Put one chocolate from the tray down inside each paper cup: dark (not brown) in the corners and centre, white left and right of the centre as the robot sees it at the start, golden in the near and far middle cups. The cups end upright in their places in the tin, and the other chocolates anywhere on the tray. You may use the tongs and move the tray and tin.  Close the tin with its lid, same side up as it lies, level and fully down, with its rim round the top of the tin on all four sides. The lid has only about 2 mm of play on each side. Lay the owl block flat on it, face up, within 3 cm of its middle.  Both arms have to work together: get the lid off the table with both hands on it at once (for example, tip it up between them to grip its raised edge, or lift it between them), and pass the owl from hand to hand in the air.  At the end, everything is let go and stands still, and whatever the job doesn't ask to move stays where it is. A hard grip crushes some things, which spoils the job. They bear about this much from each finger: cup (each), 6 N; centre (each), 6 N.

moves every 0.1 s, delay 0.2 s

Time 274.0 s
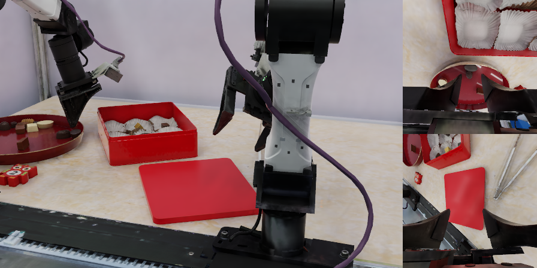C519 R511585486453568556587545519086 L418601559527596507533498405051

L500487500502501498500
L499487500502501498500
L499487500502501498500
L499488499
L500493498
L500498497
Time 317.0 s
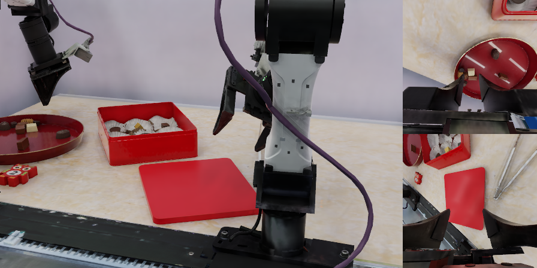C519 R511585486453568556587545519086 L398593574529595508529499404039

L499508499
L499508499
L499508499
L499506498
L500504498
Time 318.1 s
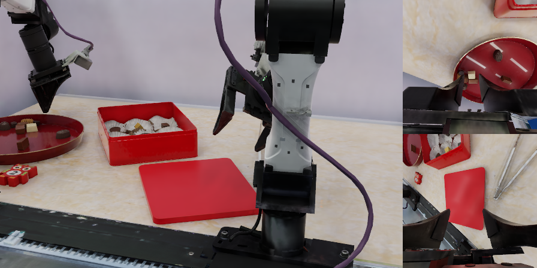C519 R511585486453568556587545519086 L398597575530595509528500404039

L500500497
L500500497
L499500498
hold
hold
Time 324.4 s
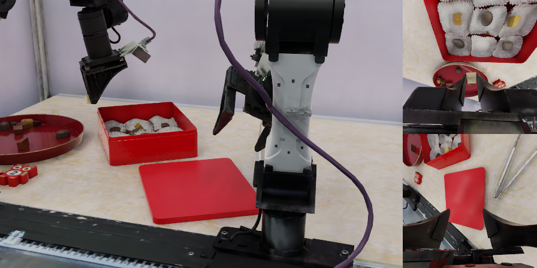C519 R511585486453568556587545519086 L437584549519598507533501406027

L523512495498497500490
L517514497498497500490
L516515498
L517517499
L518517499
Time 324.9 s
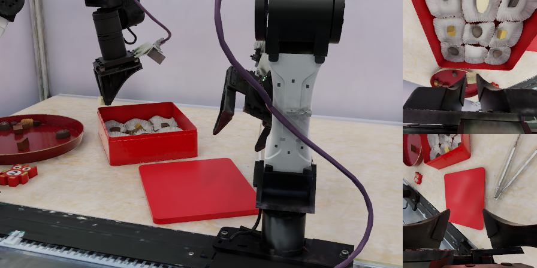C519 R511585486453568556587545519086 L442586547517598506535500406027

L519518499
L518519498
L517519498
L515517499
L514515500
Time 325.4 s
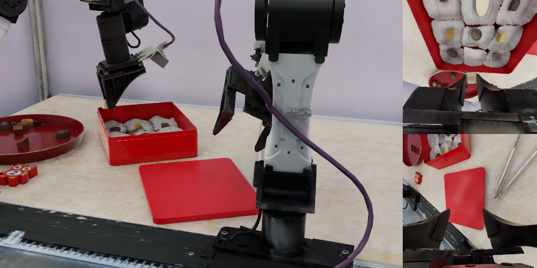C519 R511585486453568556587545519086 L444588546517598506536500407027

L513513500
L513512500
L512513500
L512513499
L511511500
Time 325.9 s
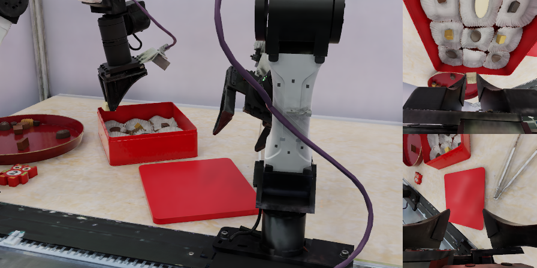C519 R511585486453568556587545519086 L445589546517598507536500407027

L508506500
L504501500
L502498501
L501497500
L501497500
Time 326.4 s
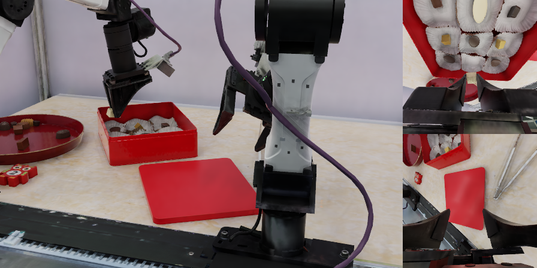C519 R511585486453568556587545519086 L448592546517598506536500407027

L500497500
L500497500
L500497500
L500497500
L500497500
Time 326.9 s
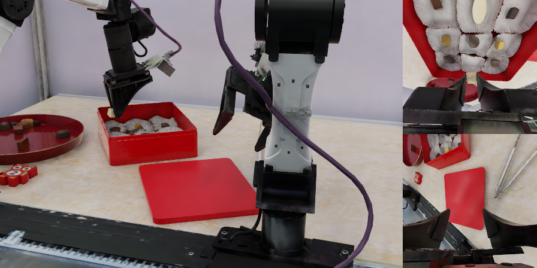C519 R511585486453568556587545519086 L448592546518598506536499407027

L500497500
L500497500
L500498500
L499498500
L500498500
L500498500
L500498500
L500498501
L501509501
L502519501
L502526501
L501532500
L500533501
L501534501
L501535501
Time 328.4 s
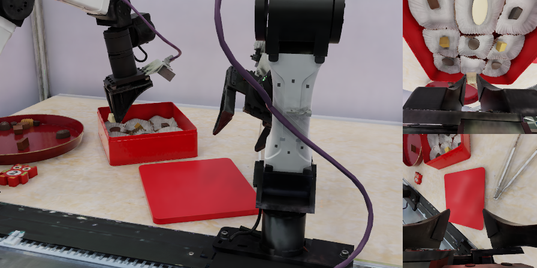C519 R511585486453568556587545519086 L448597546518598506536499407027

L501537500
L500532500
L499526499
L499520499
L498517498
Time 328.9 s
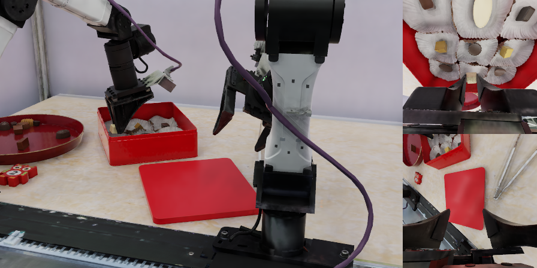C519 R511585486453568556587545519086 L449603547519598507536500407026

L497517497
L497517496498500502490
L497515497498500502514
L498511498499500502508
L499504500500500501507
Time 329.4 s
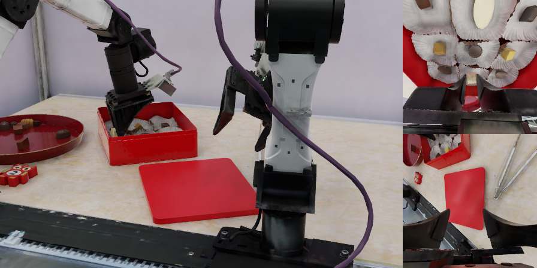C519 R511585486453568556587545519086 L448606546518598506536499407027

hold
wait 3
L500483500
L500469500
L500454500
L503443498501500499540
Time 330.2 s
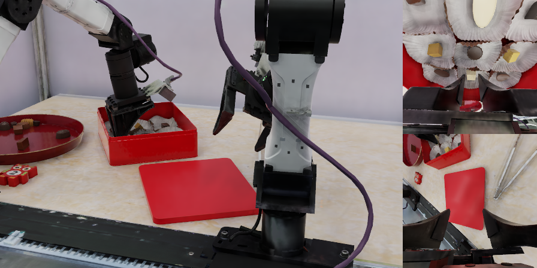C519 R511585486453568556587545519086 L448607546517598505536498407035

L503439491501499499540
L501441485500499500540
L503449479499491498513
L504457476498484495509
L506468470496477494500
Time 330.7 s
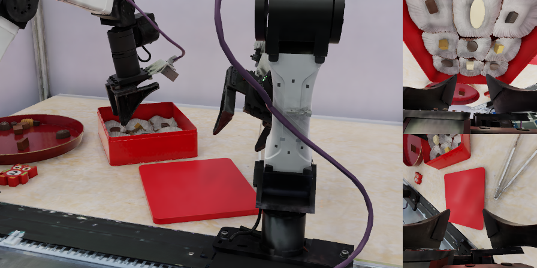C519 R511585486453568556587545519086 L451591544518598505538498408085

L509475465496474492500
L512482460495472491500
L517486459495472490500
L521486462496471488500
L523485465497470487500
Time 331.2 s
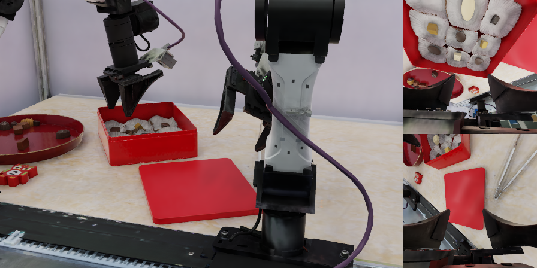C519 R511585486453568556587545519086 L452587532519598505560492420085

L523485466497470487500
L524485467497470487500
L524485468497469487500
L523486468497469487500
L523487468497469487500
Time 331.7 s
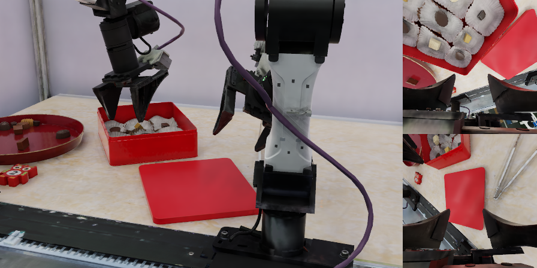C519 R511585486453568556587545519086 L458587517526596507581482444085

L523486469498469487500
L523487471498469488500
L522487473498468488500
L522488474498468489500
L521488474498467489500
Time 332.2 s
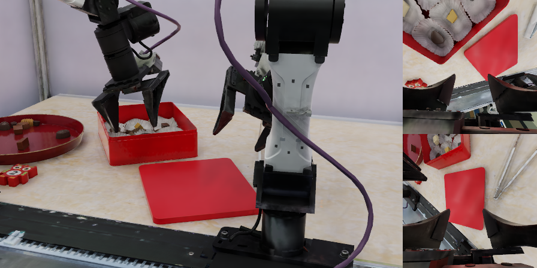C519 R511585486453568556587545519086 L464586501532594510592472473085

L521489475499467489500
L520490476499467488500
L517497481499469489500
L515501488499473490500
L513501496500478491500
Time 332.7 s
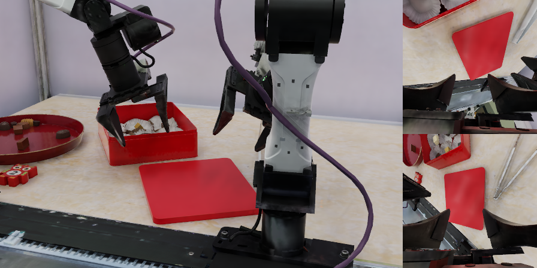C519 R511585486453568556587545519086 L470588486535592517593464508086

R500506501 L510503503502485493500
R501511502 L509503506503490494500
R501514502 L507504507504494495500
R501517501 L506504506504496496500
R501515501 L505505505503497497500
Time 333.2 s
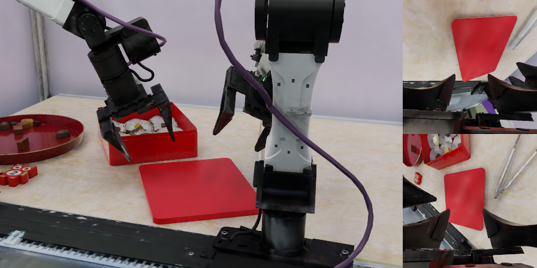C519 R511587486453568556587545519086 L472591484536591521589460521086

R501513503 L505505505503498498500
R501512503 L504507505503498498500
R501513503 L503509504503498499500
R501510501 L502507504503498499500
R501507501 L503504504503498500500
